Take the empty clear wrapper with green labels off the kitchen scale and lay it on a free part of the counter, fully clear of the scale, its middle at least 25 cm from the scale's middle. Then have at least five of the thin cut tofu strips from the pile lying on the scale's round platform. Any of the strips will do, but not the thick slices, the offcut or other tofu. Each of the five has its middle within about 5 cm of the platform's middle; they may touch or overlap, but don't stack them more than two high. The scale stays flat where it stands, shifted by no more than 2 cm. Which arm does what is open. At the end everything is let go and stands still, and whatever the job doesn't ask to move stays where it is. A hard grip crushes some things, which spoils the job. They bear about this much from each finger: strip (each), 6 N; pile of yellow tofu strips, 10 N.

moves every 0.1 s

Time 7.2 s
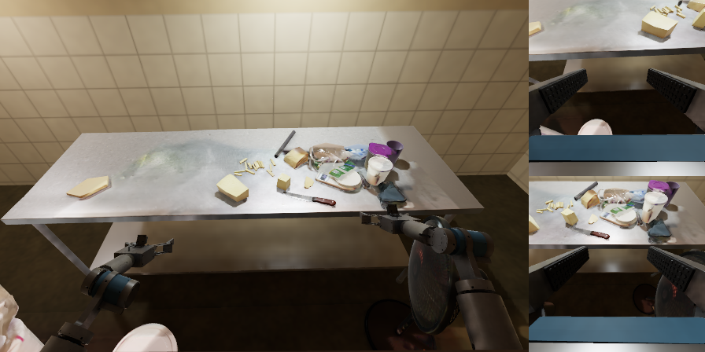C543 R601685399501567574600499500092e605640255 L404702384500568574600502498093e396642240 E500543

B505500501
R497501500 B510500505
R497500500 L499498500 B515500507
R498500500 L499498500 B518500507
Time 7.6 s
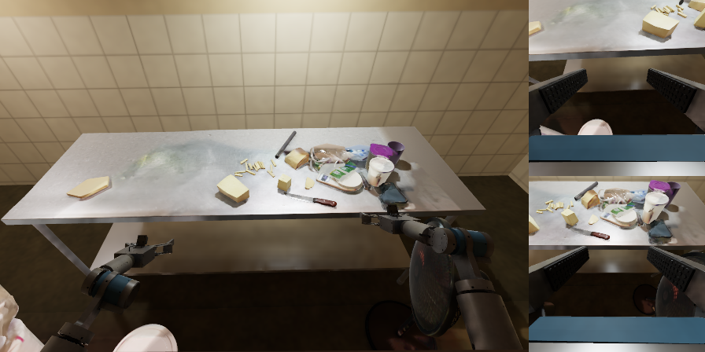C543 R597687396501567574600499500092e602641252 L401704381500568573600502498093e393643236 E500543

R498501500 B519500509
R498501500 B519501510
B519501510
B519501510
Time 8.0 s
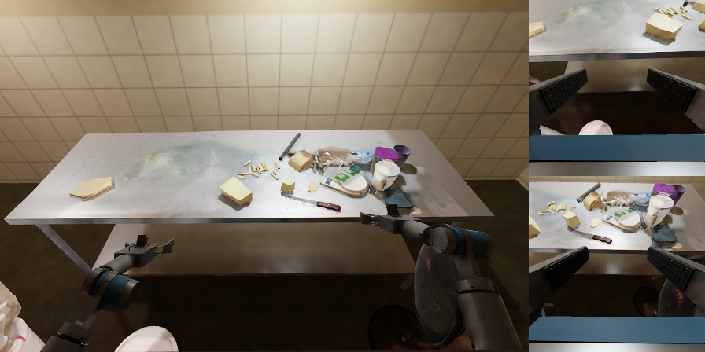C543 R601688399500567574600499501092e606642255 L404705383500568574600502499093e397645238 E500543

B520501510
B520501510
B520501510
B519502510
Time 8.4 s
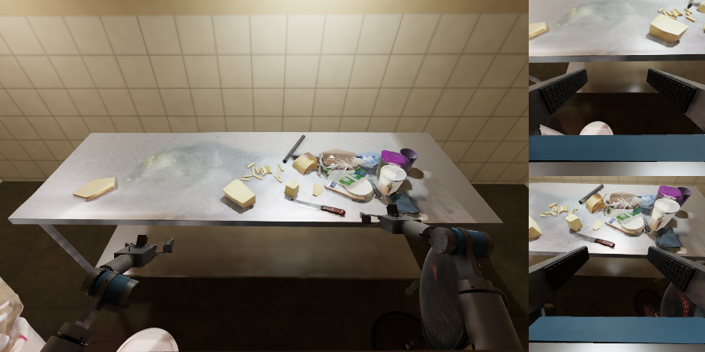C543 R598685397500567574600499501092e603640253 L401702381500568574600502499093e394642237 E500543

B519502509
B519502510
B519502509
B520501510
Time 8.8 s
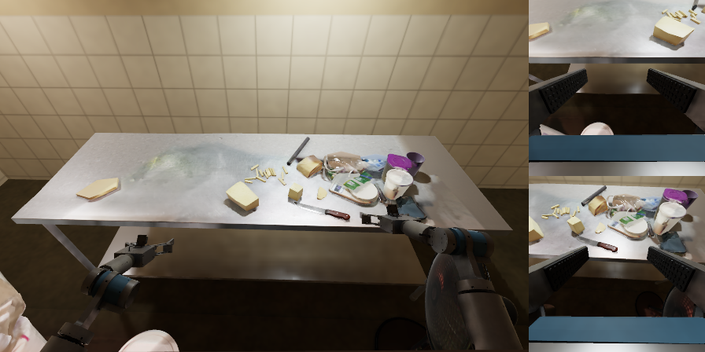C542 R600681401500567574600499501092e606636257 L404698384500568574600502499093e398638239 E500543

B520501510
B520501510
B519502510
B519502510
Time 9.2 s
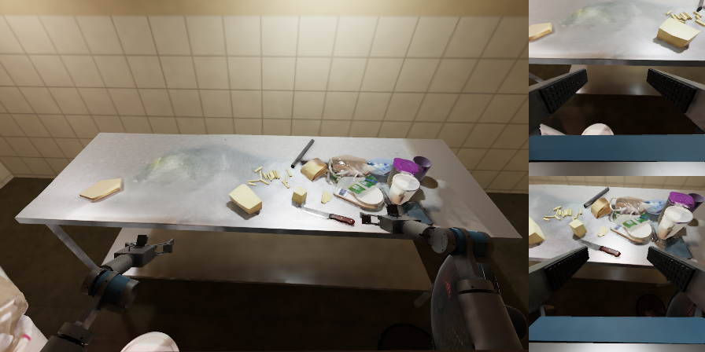C543 R598688400500567574600499502092e605642256 L402705383499568574600502499093e396645238 E500543

B519502510
B519502509
B519502510
B519502510
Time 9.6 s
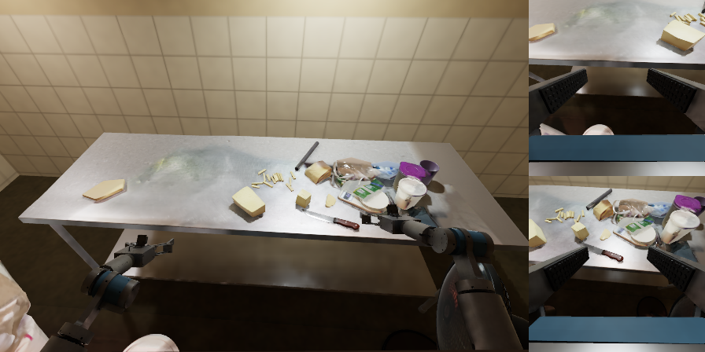C543 R596686401500567574600499501092e602640257 L399703384499568574600502499093e393643239 E500543

B520502510
B520501510
B520501509
B519501509
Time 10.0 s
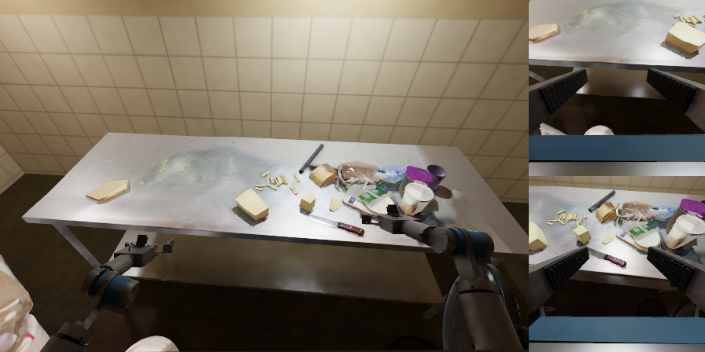C543 R602683397500567574600499501092e608637253 L405699380500568574600502499093e399639235 E500543

B519502510
B519502510
B519502510
B520502510
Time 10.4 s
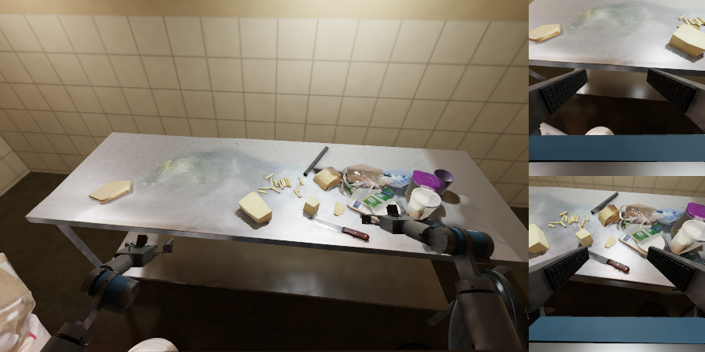C543 R598685400500567574600499501092e603639256 L401702384500568574600502499093e395642239 E500543

B520501509
B520501509
B520501510
B519502510
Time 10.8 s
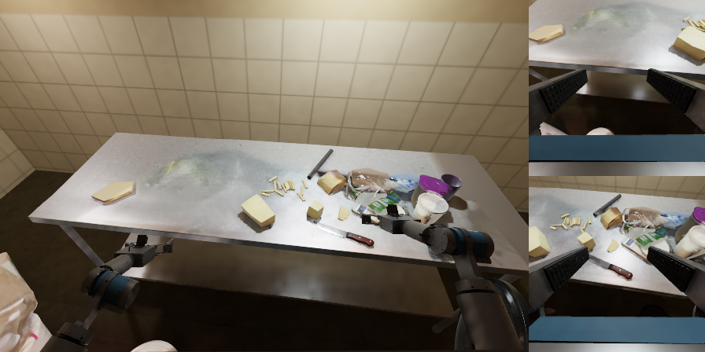C543 R597686398500567574600499501092e604640254 L401703381499568574600502499093e395643236 E500543

B519502510
B519502510
B519502509
B520501510
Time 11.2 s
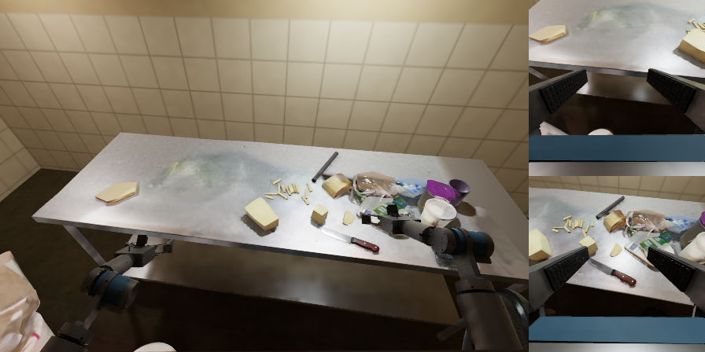C543 R599685398501567574600499500092e604639254 L403701383500568574600502498093e395642238 E500543

B520501510
B520501510
B519502510
B519502509
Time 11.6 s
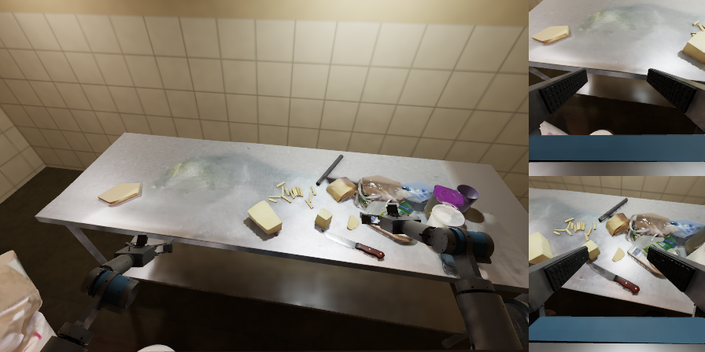C543 R598684398500567574600499501092e604638254 L402701382500568574600502499093e396641237 E500543

B519502509
B519501510
B520501510
B520501510
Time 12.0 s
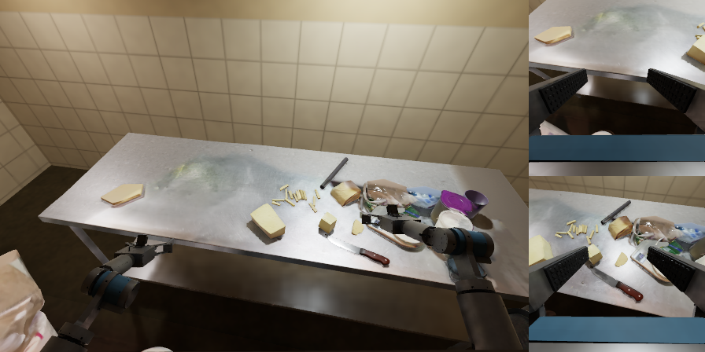C543 R599685397500567574600499501092e605639253 L403701381500568574600502499093e396641236 E500543

B520502510
B520502510
B519502509
B519501509
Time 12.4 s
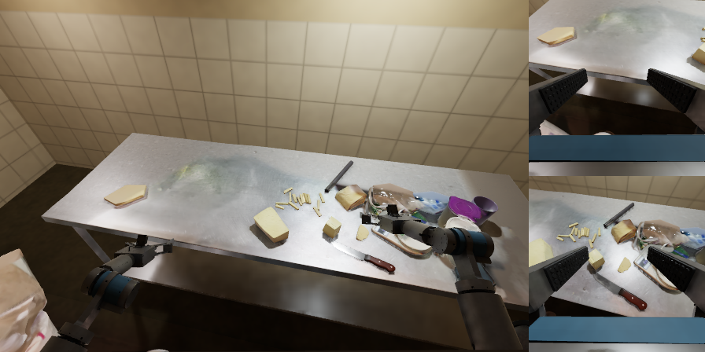C542 R598685399500567574600499502092e604639255 L401702382499568574600502500093e396642237 E500543

B519501510
B519501510
B520502510
B520502510
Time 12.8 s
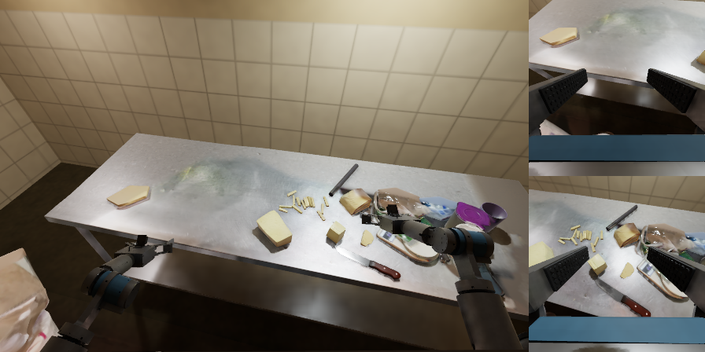C543 R598685398501567574600499500092e602639254 L401702384500568574600502498093e393642239 E500543

B520502509
B520501510
B520501510
B519501510
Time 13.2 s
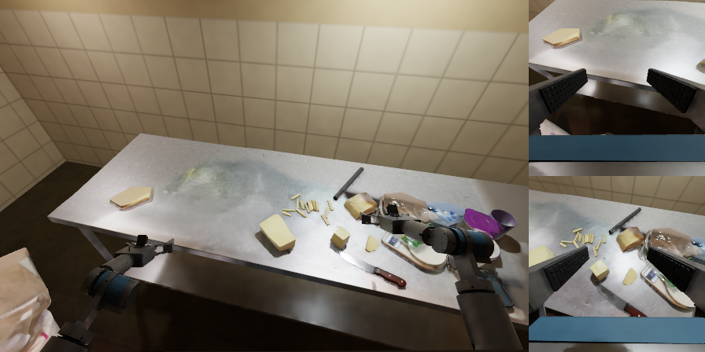C543 R598685398500567574600499502092e605640254 L402702381499568574600502499093e396642236 E500543

B519501510
B519502510
B520502510
B520502510
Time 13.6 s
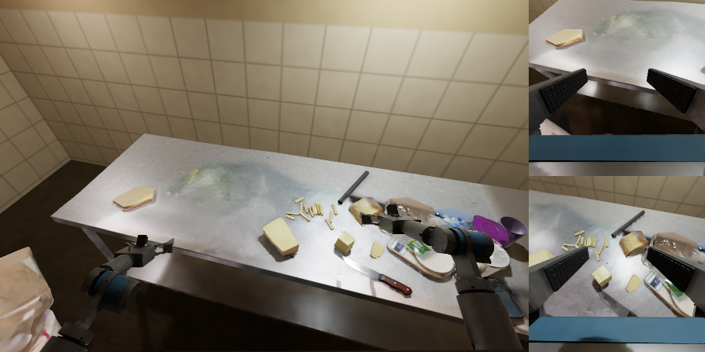C542 R601683400500567574600499502092e607638256 L404700382499568574600502499093e399640238 E500543

B520501509
B520501509
B519501510
B519501510
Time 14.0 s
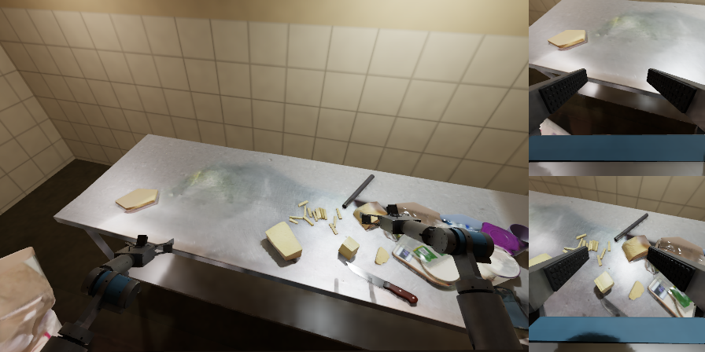C543 R600687399499567574600499502092e607641255 L404704381499568574600502500093e398644237 E500543

B519501510
B520501510
B520502509
B520502510
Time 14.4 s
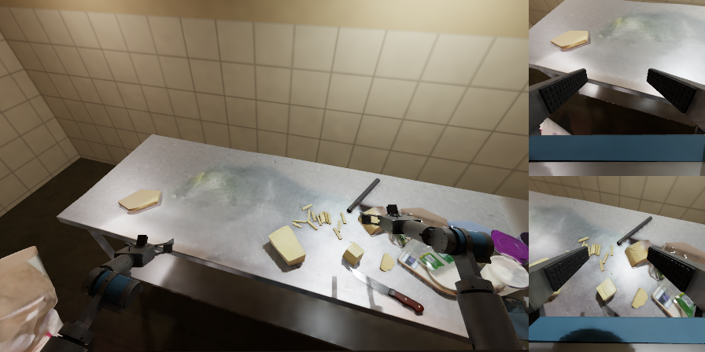C543 R601687396501567574600499500092e606642252 L404704381500568574600502498093e397644237 E500543

B520502510
B520501510
B520501510
B520501509
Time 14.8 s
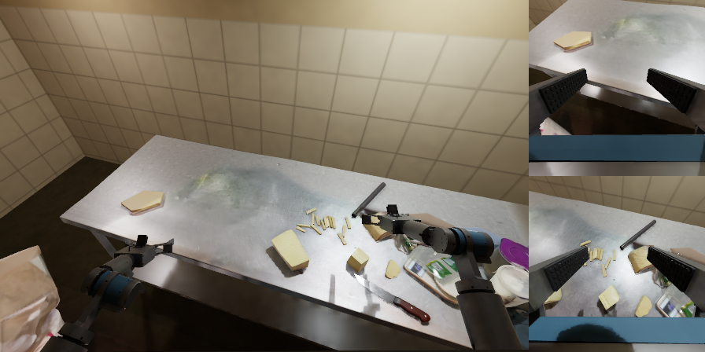C543 R598686400500567574600499501092e604641256 L402703384500568574600502499093e395643239 E500543

B519501509
B519501509
B519501510
B519501510
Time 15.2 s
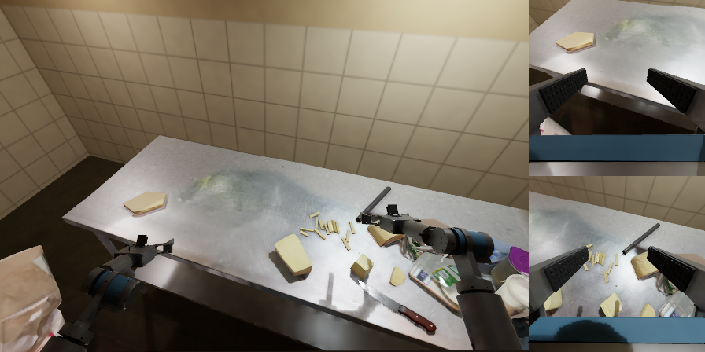C544 R598687397499567574600499502092e604641253 L401704379499568574600502500093e396644234 E500543

B520502510
B520502510
B520502510
B520501510
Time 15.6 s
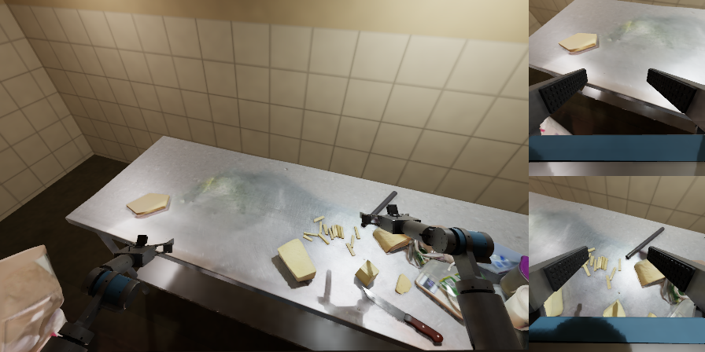C543 R597682396500567574600499502092e604636252 L401699378499568574600502499093e395639234 E500543

B520501510
B520501510
B520501509
B520501509
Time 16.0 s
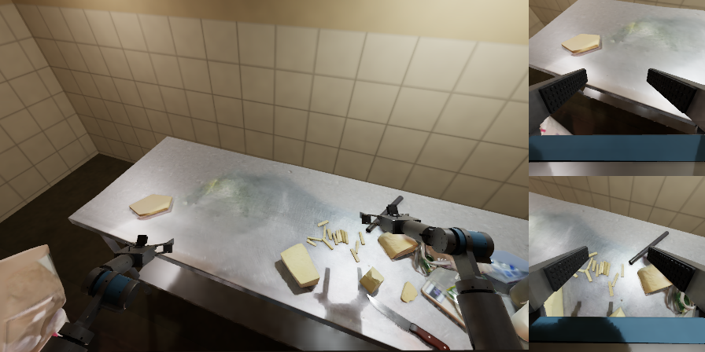C543 R599689399499567574600499502092e607643255 L403705380499568574600502500093e398645235 E500543

B519501510
B519501510
B519501510
B520501510
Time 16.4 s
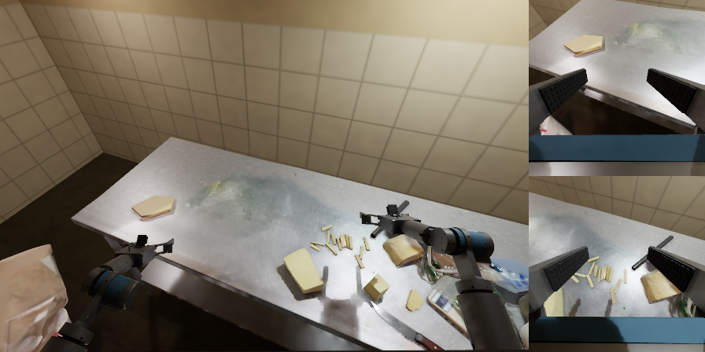C543 R598687398500567574600499502092e605641254 L402704380499568574600502500093e396644235 E500543

B520501509
B520501509
B520501510
B520502510
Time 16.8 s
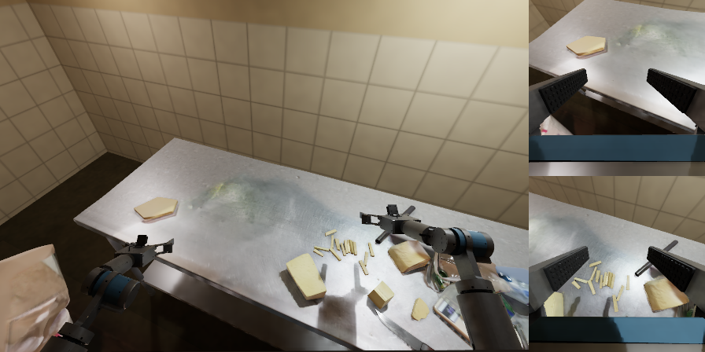C543 R598686396500567574600499501092e604641252 L401703380500568574600502499093e395643235 E500543

B520502510
B515501507
B509501504
hold
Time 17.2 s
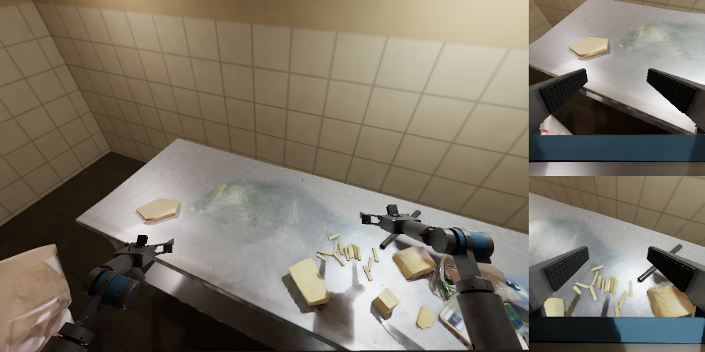C542 R602687402500567574600499502092e609642258 L406704385499568574600502499093e400644240 E500543

hold
hold
hold
R499506500e500507500 L500507500e500507500
R499513500e500514500 L500514500e500514500
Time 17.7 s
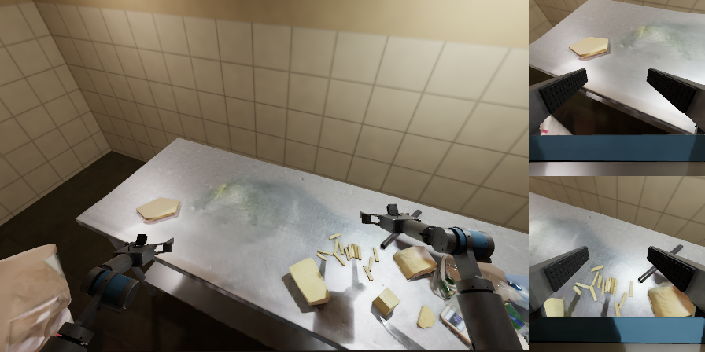C543 R598686397500567574600499502092e604641253 L402703380499568574600502499093e396644235 E500543

R500519500e500516499 L500518499e500516499
R500518500e500516500 L499517499e500516500
R500517500e500518500 L499518500e500518500
R500517500e500518500 L500518500e500518500
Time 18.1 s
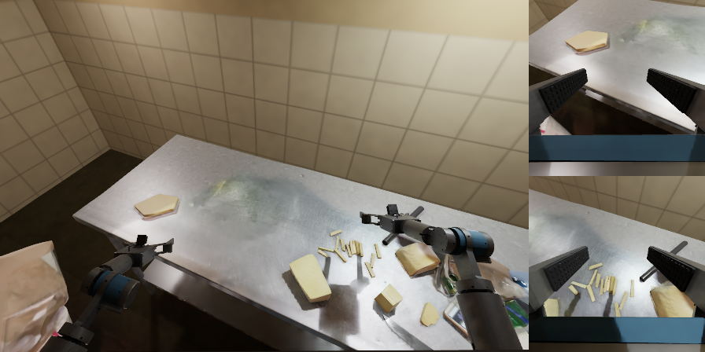C543 R602684400500567574600499502092e608638256 L405701383499568574600502500093e400641238 E500543

R500518500e500518500 L500518500e500518500
R500518500e500517500 L500517500e500517500
R499518500e500517500 L500517500e500517500
R500518500e500518500 L500518500e500518500
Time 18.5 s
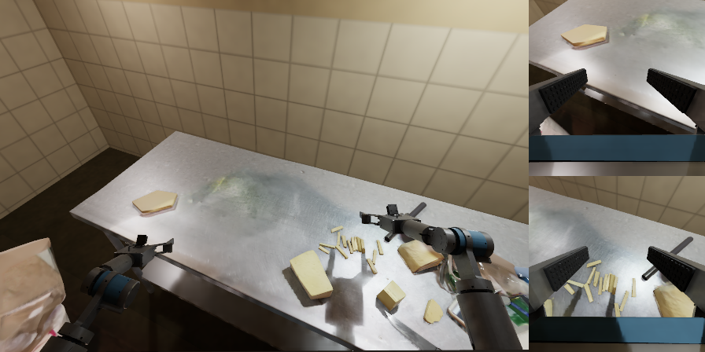C544 R600685397500567574600499501092e605640253 L403702382500568574600502498093e396642237 E500543

R500518500e500518500 L500518500e500518500
R500517500e500518500 L500518500e500518500
R500517500e500518500 L500518500e500518500
R500512500e500512500 L500511500e500512500
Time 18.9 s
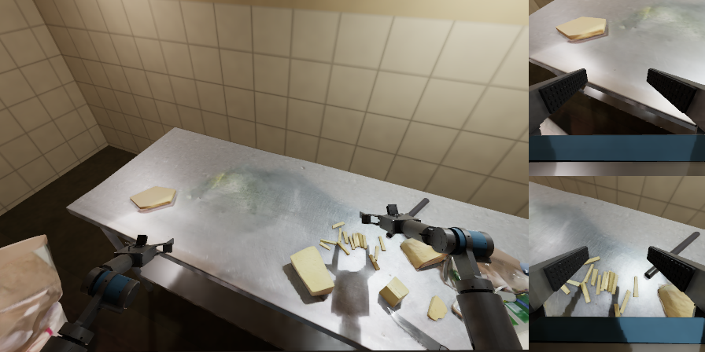C543 R597687402500567574600499501092e602641258 L400704386500568574600502499093e394644241 E500543

R500506500e500505500 L499506500e500505500
R500503500e500503500 L500503500e500503500
R500503500e500504501 L500502500e500504500
R500503500e500505501 L500503500e500505500
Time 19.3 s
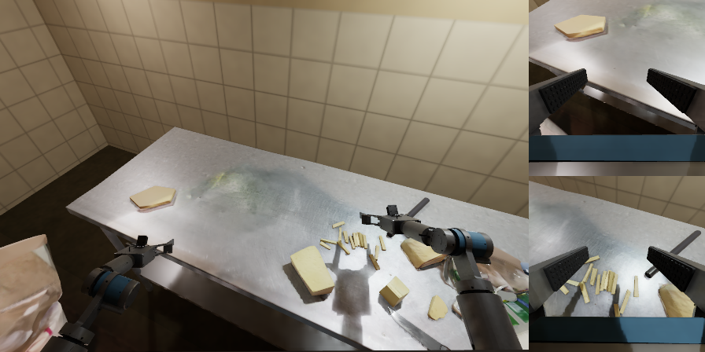C543 R597688402500567574600499501092e602641257 L400704386500568574600502498093e394644241 E500543

R500503500e500506501 L500503500e500506500
R500504500e500505501 L500504500e500505500
R499503501e500504501 L500503499e500504500
R499503501e500504501 L500503499e500505500
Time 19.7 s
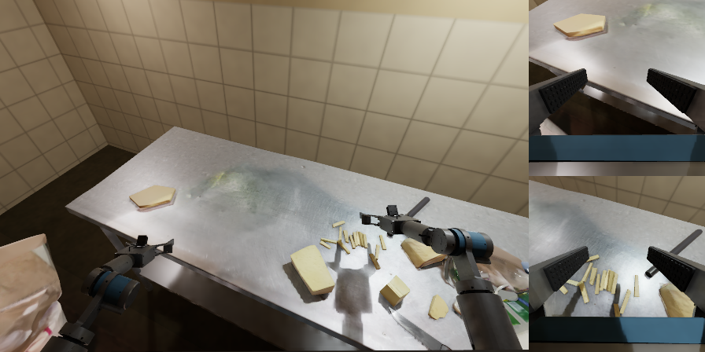C543 R599687399500567574600499501092e604640255 L402703384500568574600502499093e395643239 E500543

R500502500e500505501 L500503500e500506500
R501504499e500504500 L500503500e500504500
R500503500e500504500 L500503500e499504500
R500503501e500504501 L500503500e500505500
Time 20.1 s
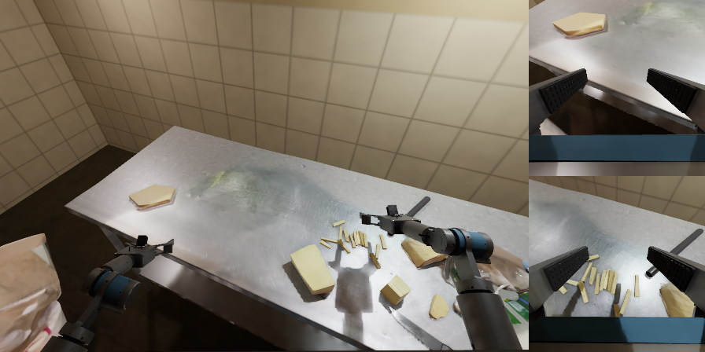C543 R599686399500567574600499501092e604640255 L402703384500568574600502499093e395642239 E500543

R500503500e500505501 L499503500e500506500
R500503500e500504500 L500503500e500504500
Re500502500 Le500502500
Re500502501 Le500502500
Re500502501 Le499502500
Re500502500 Le499502500
Re500502501 Le500502500
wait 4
R505500491500500498500
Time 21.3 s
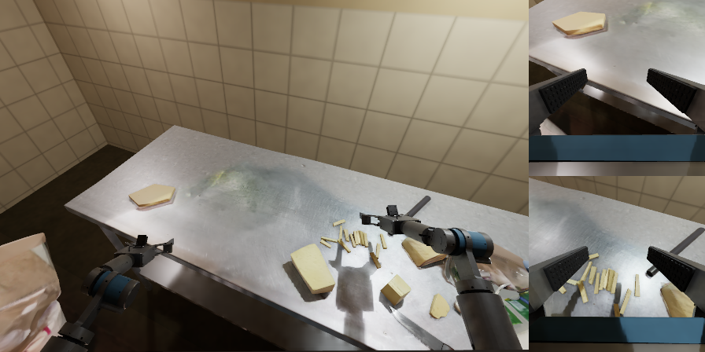C542 R599684399501568574600499500092e603637255 L402700385500568574600501498093e395640240 E500543

R510499482499499495500
R519499468498499490460
R527499456497499486460
R532500448496498480460
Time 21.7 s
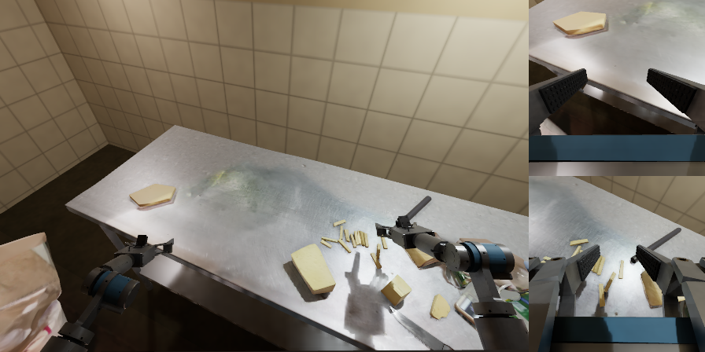C542 R609682383512569572598481502053e607638242 L402700385500568574600502498093e395640240 E500543

R535499444496497476469
R535498442495497473485
R535498442494497471495
R535498443494496470500
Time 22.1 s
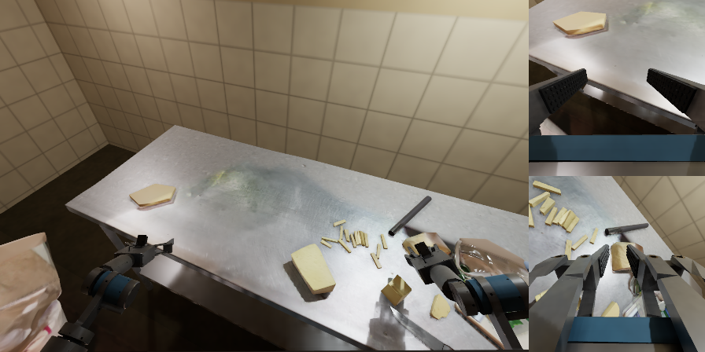C542 R622681362533565568585448508030e611637226 L402700385500568574600502498093e395640240 E500543

R535498443495496470500
R534498442495497471500
R535497443495497472500
R535501443495497474500
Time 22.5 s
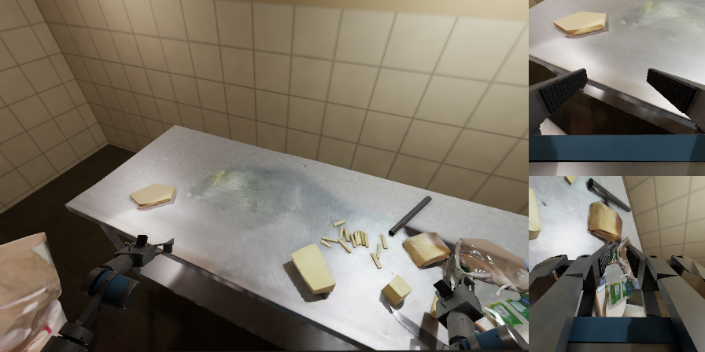C542 R638679334558548566550415518030e616630203 L402700385500568574600502498093e395640240 E500543

R536504445495497476500
R538512450496497481500
R540521454497498485500
R533532474498498491500
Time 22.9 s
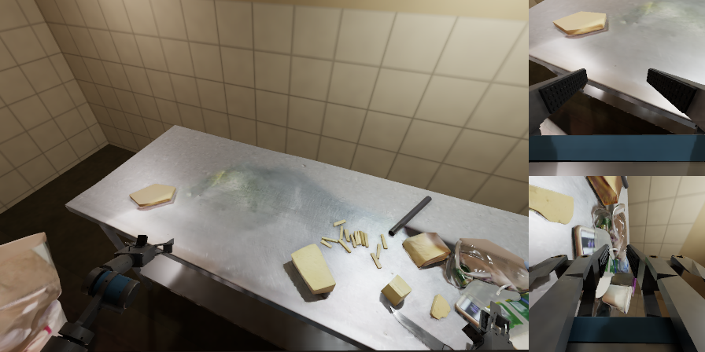C542 R654686314567535565526407524030e622621190 L402700385500568574600502498093e395640240 E500543

R526540493499499497500
R517532501
R508522505
R503511504
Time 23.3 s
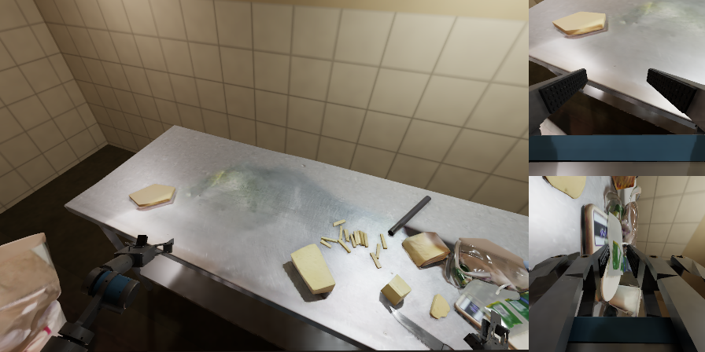C542 R661697314567535565524406525030e623622193 L402700385500568574600502498093e395640240 E500543

R500502502
hold
hold
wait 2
R502505503
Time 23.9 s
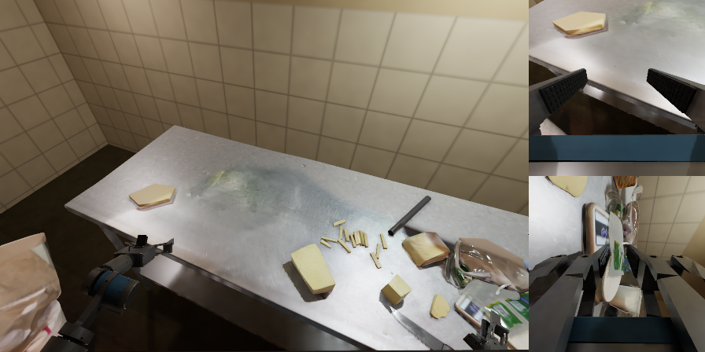C542 R661698314567535565524406525030e623623194 L402700385500568574600502498093e395640240 E500543

R504510505500499500500
R504508506
R503505505
R505504506
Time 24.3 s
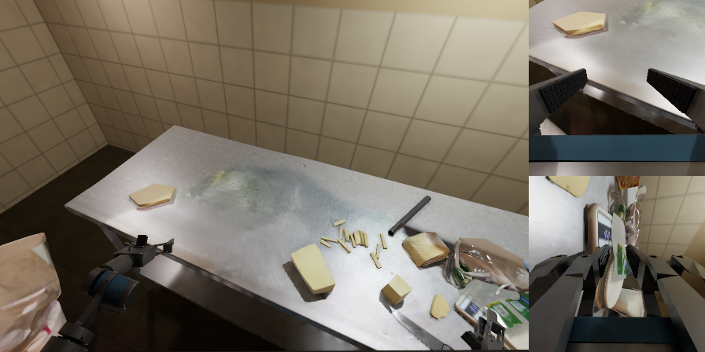C542 R662701317566535566524406525030e623624196 L402700385500568574600502498093e395640240 E500543

R507502507
R510501510
R511501512
R511500512
